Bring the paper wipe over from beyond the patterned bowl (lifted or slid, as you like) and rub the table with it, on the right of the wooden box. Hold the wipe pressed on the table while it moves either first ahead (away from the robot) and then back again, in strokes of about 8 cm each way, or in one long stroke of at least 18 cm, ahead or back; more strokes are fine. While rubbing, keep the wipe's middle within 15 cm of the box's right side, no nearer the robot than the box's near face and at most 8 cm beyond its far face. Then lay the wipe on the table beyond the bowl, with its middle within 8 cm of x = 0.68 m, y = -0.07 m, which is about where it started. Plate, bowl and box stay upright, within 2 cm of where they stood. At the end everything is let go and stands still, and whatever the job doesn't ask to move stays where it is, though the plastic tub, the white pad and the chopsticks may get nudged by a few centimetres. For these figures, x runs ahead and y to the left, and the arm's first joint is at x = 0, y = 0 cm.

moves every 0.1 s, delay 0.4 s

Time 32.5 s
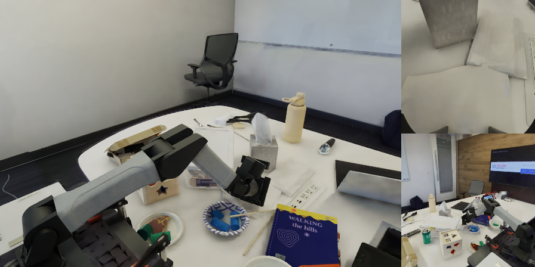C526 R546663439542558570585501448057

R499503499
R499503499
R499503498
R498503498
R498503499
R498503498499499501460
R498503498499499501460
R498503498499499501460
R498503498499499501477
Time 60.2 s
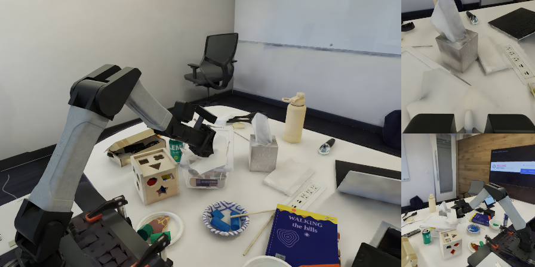C526 R509623451572554544549505413007

R498505496496499500494
R498505496497499500494
R498505497
R498505497
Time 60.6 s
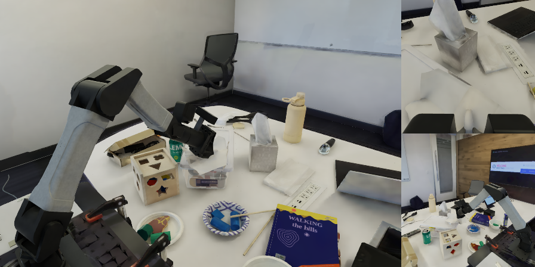C526 R509623451572554544549504413007

R498505497
R498504497
R498504498
R498504498
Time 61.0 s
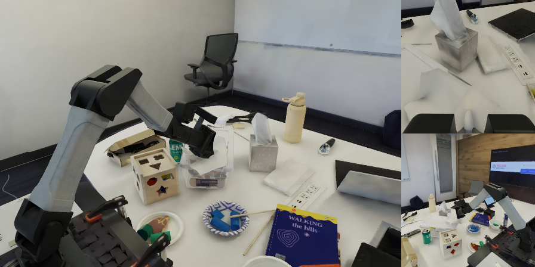C526 R509624451572554544550503414007

R498504498
R498504498
R498503498
R498503498
R498503498
R498503498
R498503498
R498503498
R499503498
R499502498
R499502499
R499502499
hold
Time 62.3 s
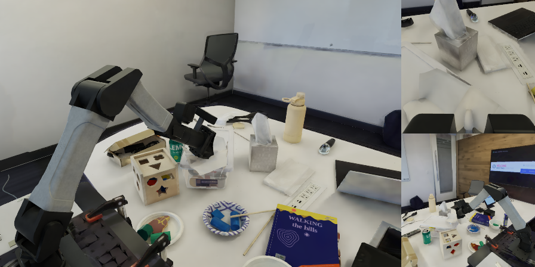C526 R509624451572554543550502414007

hold
hold
hold
R505490498
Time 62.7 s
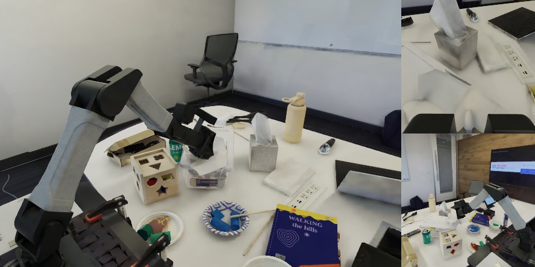C526 R509624450572555543550502414007

R510480497
R520478497
R530475500
R540469508504499497494
R545469513506499495494
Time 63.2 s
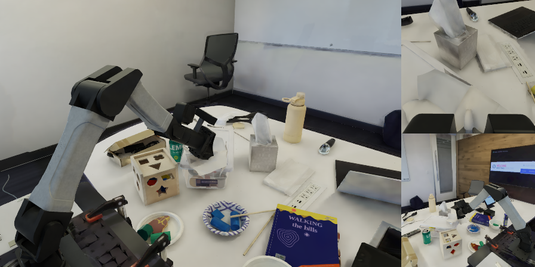C526 R508625450571556543550502414007

R542476513505498495494
R538483511503497496494
R530487520502497497494
R525485530503497496494
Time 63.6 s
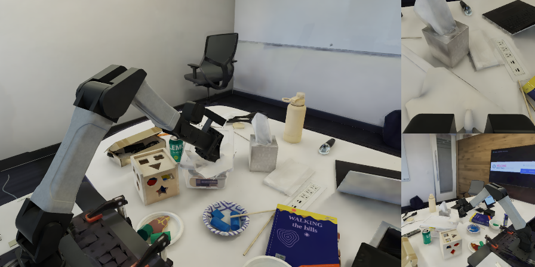C526 R515624446570559539548501412007

R517483539503498496494
R511483542504498496494
R504484543503498496494
R499485543503498496494
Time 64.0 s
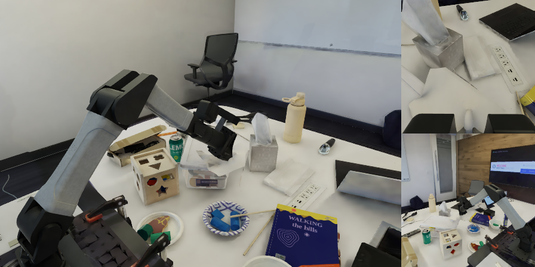C526 R527625448570559539548501412007

R490486535503500497494
R484486527503501497494
R479484518504503496494
R478482515505504495494
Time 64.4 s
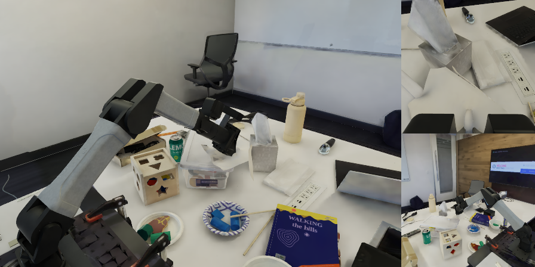C526 R528626459569559542551501414007

R476482511505505495494
R477473513507505494494
R477463517509504494494
R472464518509503495494
